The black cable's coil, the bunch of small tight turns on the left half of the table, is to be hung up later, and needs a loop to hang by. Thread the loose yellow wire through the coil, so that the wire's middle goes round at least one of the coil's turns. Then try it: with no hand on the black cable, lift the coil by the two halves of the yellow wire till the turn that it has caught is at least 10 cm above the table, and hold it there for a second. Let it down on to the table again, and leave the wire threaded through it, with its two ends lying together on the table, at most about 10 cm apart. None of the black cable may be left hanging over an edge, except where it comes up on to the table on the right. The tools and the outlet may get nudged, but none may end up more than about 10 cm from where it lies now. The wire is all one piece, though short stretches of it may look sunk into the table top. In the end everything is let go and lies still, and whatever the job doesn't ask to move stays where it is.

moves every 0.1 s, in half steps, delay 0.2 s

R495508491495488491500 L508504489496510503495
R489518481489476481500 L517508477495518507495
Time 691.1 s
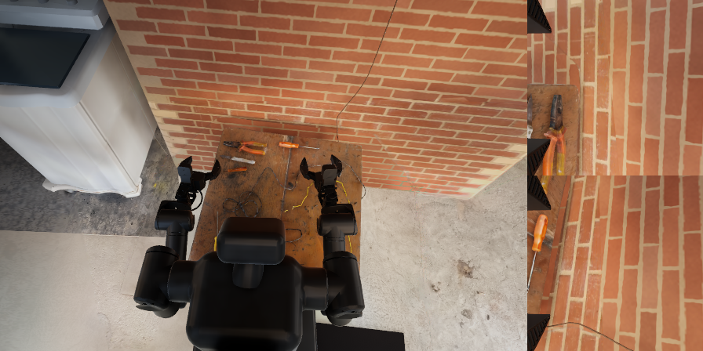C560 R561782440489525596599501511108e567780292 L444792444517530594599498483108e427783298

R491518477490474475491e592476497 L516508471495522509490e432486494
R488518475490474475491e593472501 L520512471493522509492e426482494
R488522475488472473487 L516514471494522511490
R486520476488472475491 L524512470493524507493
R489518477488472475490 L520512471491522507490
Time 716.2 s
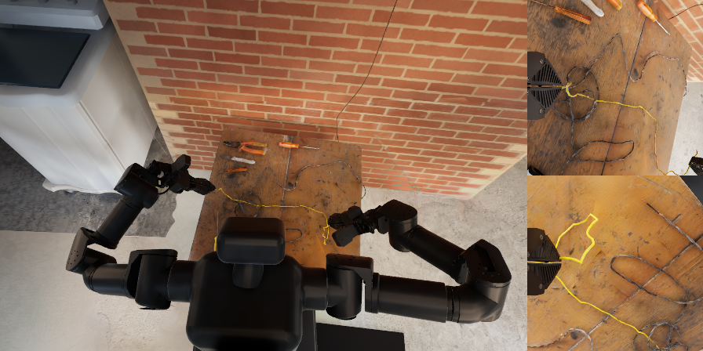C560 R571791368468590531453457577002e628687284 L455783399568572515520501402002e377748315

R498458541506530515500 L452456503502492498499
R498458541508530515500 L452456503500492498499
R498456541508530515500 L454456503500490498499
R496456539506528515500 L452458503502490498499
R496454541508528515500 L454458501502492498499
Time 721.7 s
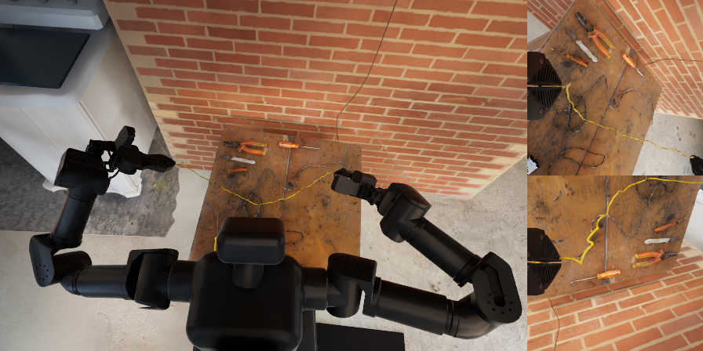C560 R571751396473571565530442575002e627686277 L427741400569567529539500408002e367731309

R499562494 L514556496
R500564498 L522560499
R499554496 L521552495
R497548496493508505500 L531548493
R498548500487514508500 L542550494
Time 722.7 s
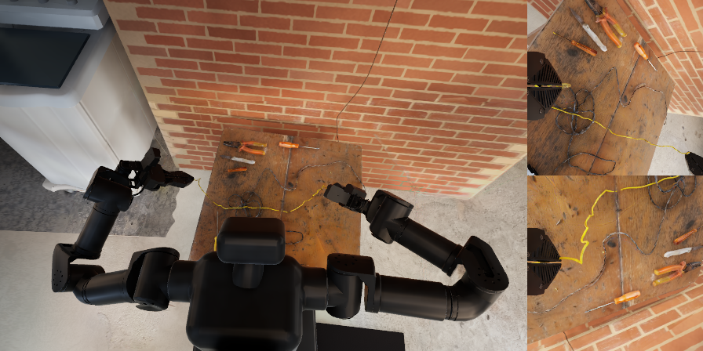C560 R571777394475576560542453578002e630696288 L440767399569567528538500407002e373745305

R493520507485516510500 L563530491500502498499
R493518509487516508500 L563528489
R493518509487516508500 L561528491
R491518507485516510500 L565528491
R493518507485516510500 L565528489500504498499
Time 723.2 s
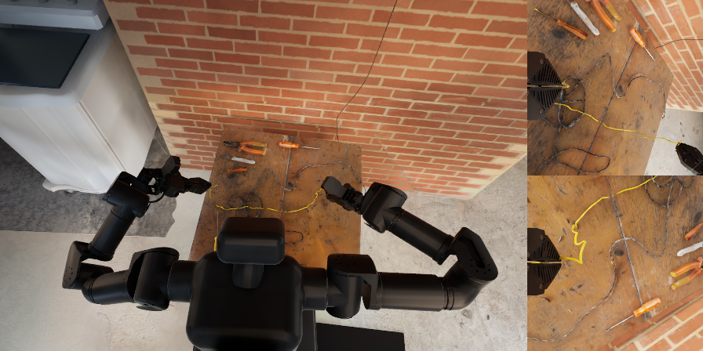C560 R570784394477583551556468577002e630704297 L455775397570566528537500407002e377751307

R493518509485516508500 L563528489
R495520509485516508500 L564530493
R493518509487516510500 L563530491
R495520507485516510500 L565528489502504500499
R495522505485516508500 L567530488
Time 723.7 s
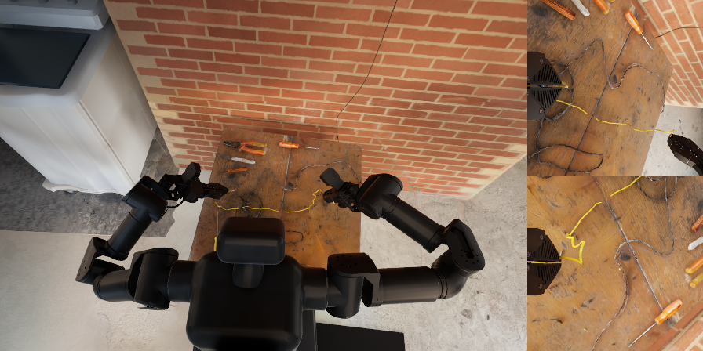C560 R568790395477588542569485571002e629711305 L471783395571565527536500407002e383758310

R495520507485516508500 L563528489
R493520507485516510500 L563528489500502498499
R495522509485518510500 L565530491
R495522505485516508500 L563530489
R495522505485516508500 L561530489500502498499
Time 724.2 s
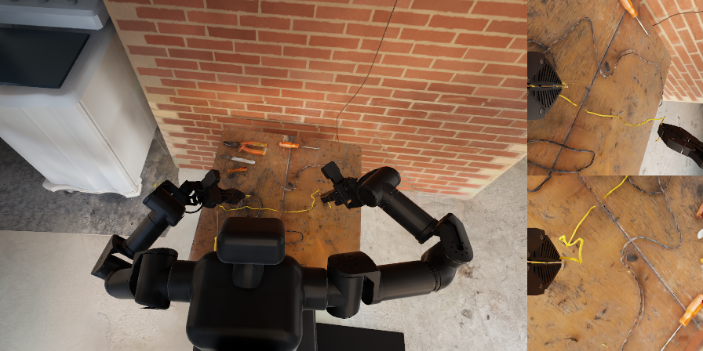C560 R566796395475591532579501561002e626717312 L488790393572564527534501406002e391765314

R495524505483516509500e483530525 L563530491
R497524505483516509500e483530523 L561530489
R493524505485518510500 L563528489500504500499
R494526503483518509500 L563532491
R494526503483516509500 L561530491
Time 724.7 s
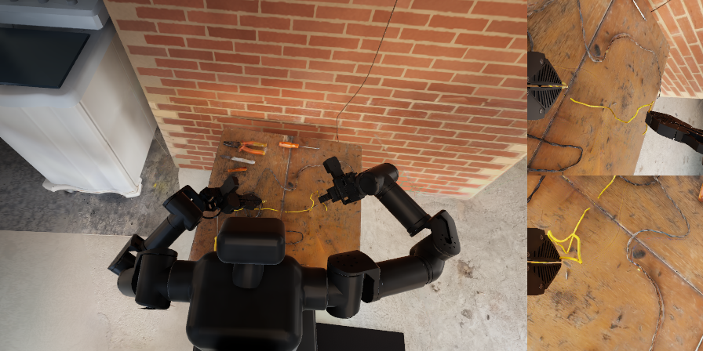C560 R565802396471593522587515547002e623723319 L504798390573563526533500406002e400771316

R494526503485516508500 L561530491500502498499
R497524505483518509500 L563530491
R494524503483516509500 L561532491
R495524505485516508500 L563530489500504500499
R494524503483516511500 L563530491
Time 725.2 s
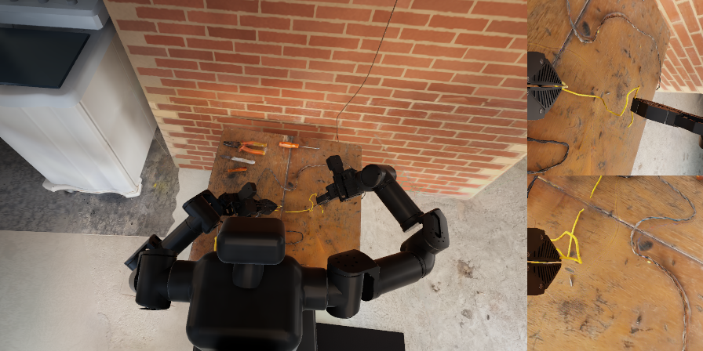C560 R563809396466593512591529530002e619728324 L520806389574562525532500405002e411775318

R496524503485516508500 L559530491
R497524505485518508500 L561530491502502498499
R495524505485516508500 L558530494
R497522505487514506500 L549530493
R496512503492508503500 L528516496
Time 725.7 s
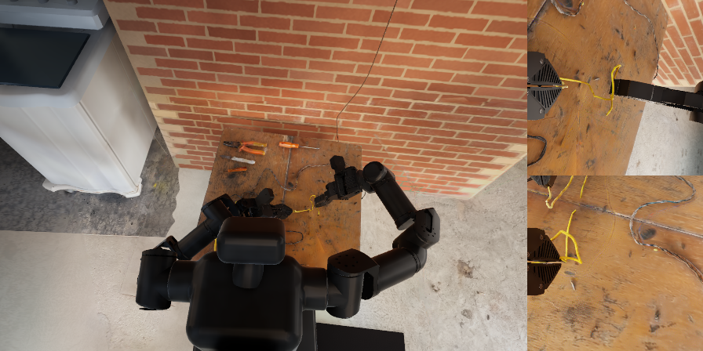C560 R561815396460591504591540512002e615731328 L535813387575561524530500405002e421778320

R496514503 L522514497
R494516503 L523516503
R494518501e497498507 L524518499
R496514499e499494506 L514512500
R500510502 L510510501
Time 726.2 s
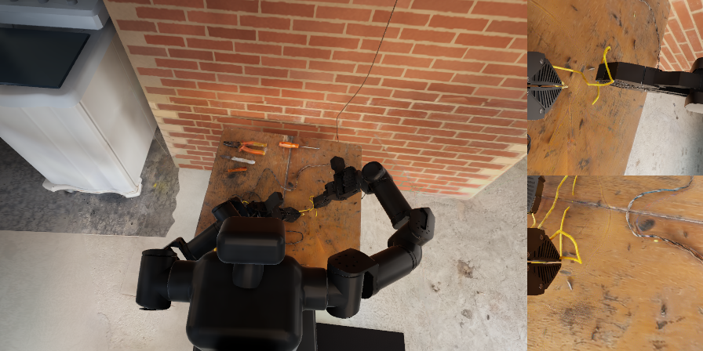C560 R560819397458591502591542506002e613733330 L543818385575561524530500405002e427779320

R499508504 L510508503e500494516
R496508503 L512510500e499492518
R496510501 L508510503
R498512500 L508512501
R498512500 L512510500
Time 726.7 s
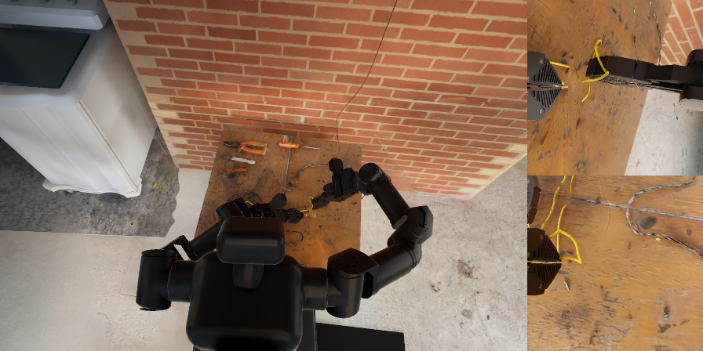C560 R559821397458591502591542506002e613733331 L547820385575561524530500405002e429779322

R498506500 L508506501
hold
Le494496511
Le493496509
L496500503
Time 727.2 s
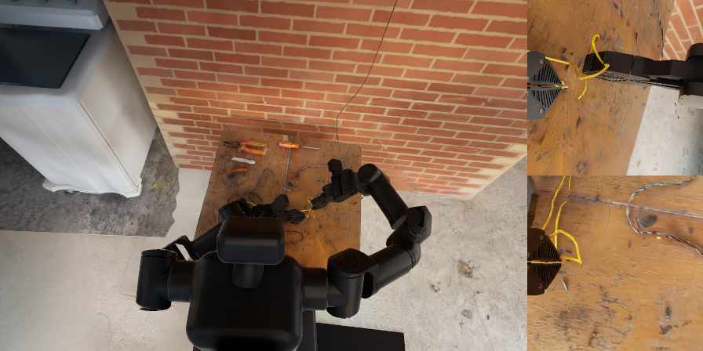C560 R558823397458591502591542506002e612734331 L549822385575561524530500405002e430779323

hold
hold
hold
hold
hold
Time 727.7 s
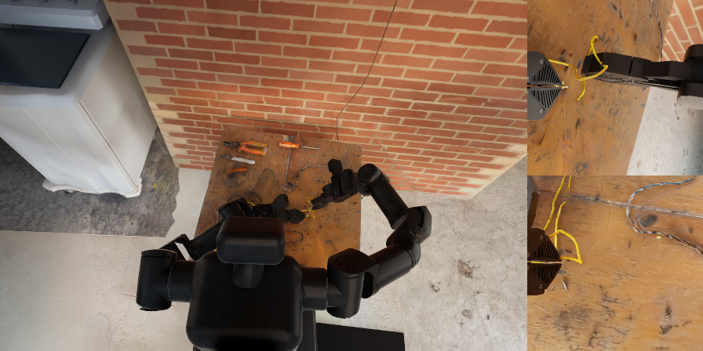C560 R558823397458591502591542506002e612734331 L548822385575561524530500405002e430778324

hold
R500500500500500500517 L500500500500500500518
R500500500500500500517 L500500500500500500518
R500500500500500500514 L500500500500500500514
R500500500500500500506 L500500500500500500506
hold
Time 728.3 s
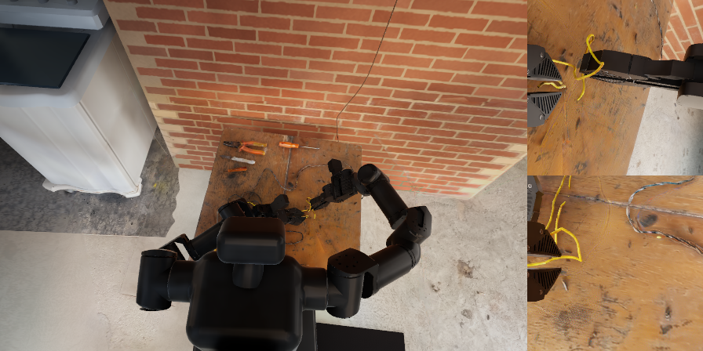C560 R558823397458591502591542505014e612734331 L548822385575561524530500405015e429778324

hold
hold
hold
R514476498 L488482502
R530450498 L476466501
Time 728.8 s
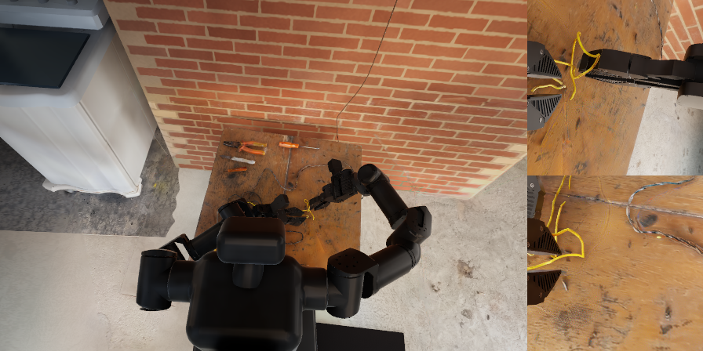C560 R558823397458591502591542505018e612733331 L548822385575561524530500405018e429778324

R545422504 L467444507
R545406506 L462434505
R546396508 L457420508
R548392507 L452414507
R551392507 L451408509
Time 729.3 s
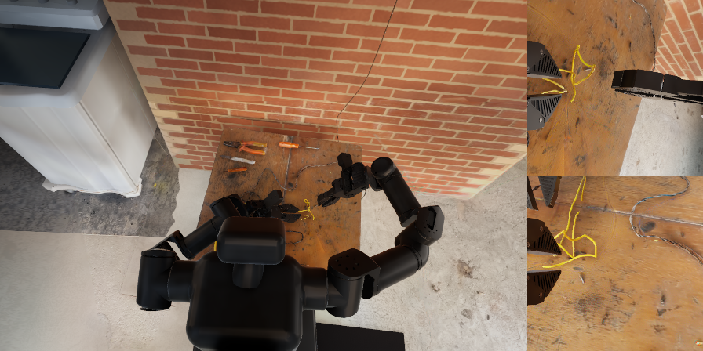C560 R566807395458591501591542505018e616727329 L541811385575562523530500405018e423777325

R551392507 L451408509
R531436508 L463428509
R513478508 L477452507
L484472502
Re502482500 L486476502
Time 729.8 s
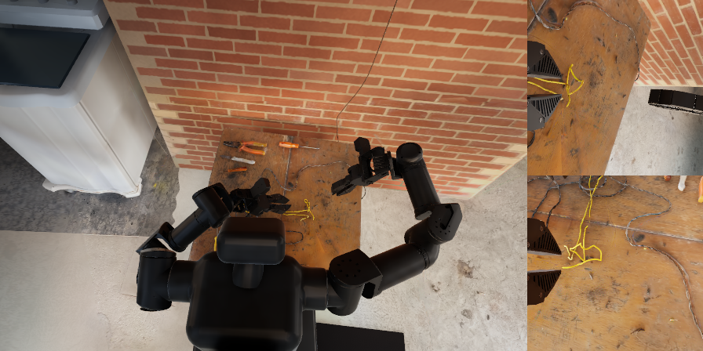C560 R576786396458591502591542505018e619717328 L530792386575562524530500405018e417773328

Re504480499 L488480504
R506496501 L492484503e490490512
L492486503e490490512
L491486505
L490486503
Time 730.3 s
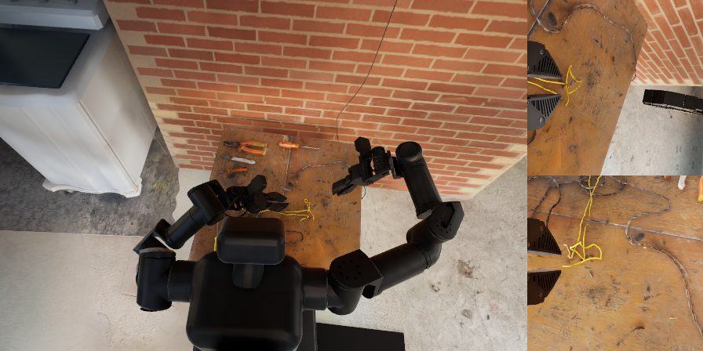C560 R576786396458591502591542505018e620715328 L527787386575561523530500405018e416772330

L492488503
L496492503
hold
hold
hold
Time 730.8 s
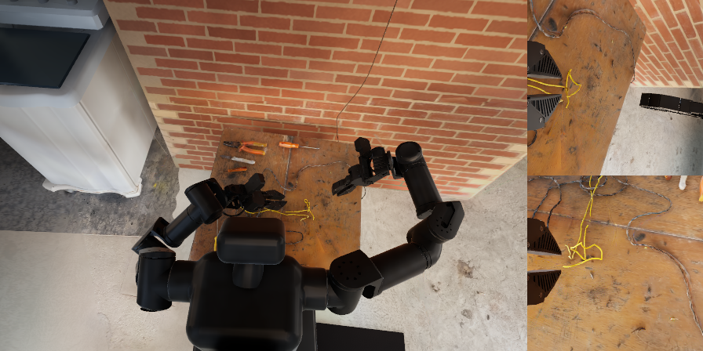C560 R576786396458591502591542505018e620715328 L526785387575562524530501405018e415771331

hold
hold
hold
hold
hold
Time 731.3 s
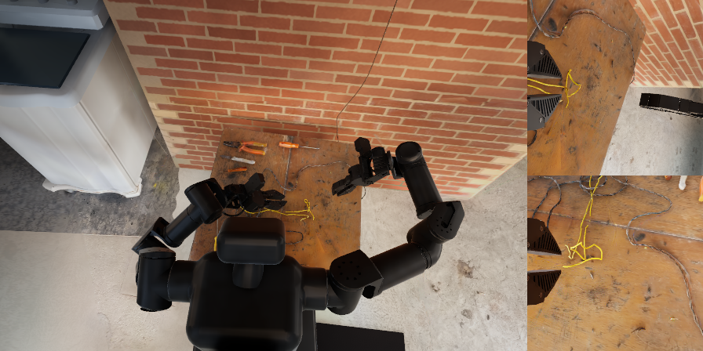C560 R576786396458591502591542505018e620715328 L526784387575561524530500405018e415771331

hold
hold
hold
hold
hold
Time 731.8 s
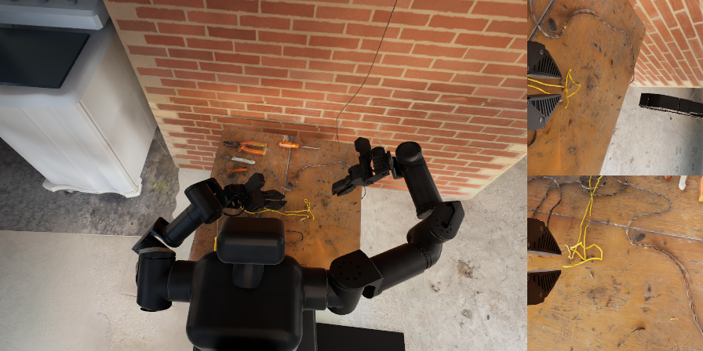C560 R576786396458591502591542505018e620715328 L526784387575561524530500405018e415771331

done
